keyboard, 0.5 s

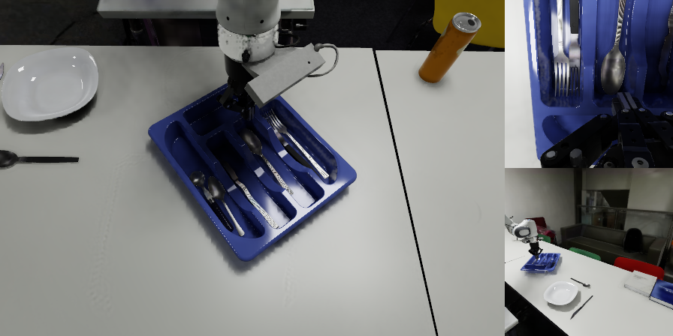R -6 513 379, -1 100 -4, -75 -4 -66, 0. Camera 610, 0 89 45, 100 -1 0

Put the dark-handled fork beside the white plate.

> d46 f26 w7 e2 j1 x1
